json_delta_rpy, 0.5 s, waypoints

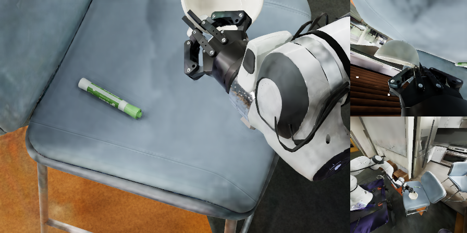R 592 -111 100, 56 -79 -26, 63 61 -48, 8. Camera 580 433 823, 3 -45 -89, -100 -8 0

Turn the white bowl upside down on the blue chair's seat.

{"arm": {"position": {"x": -1.0, "y": -7.2, "z": 12.7}, "rotation": {"roll": -28.3, "pitch": 38.0, "yaw": 3.0}, "grip": 0.00}}
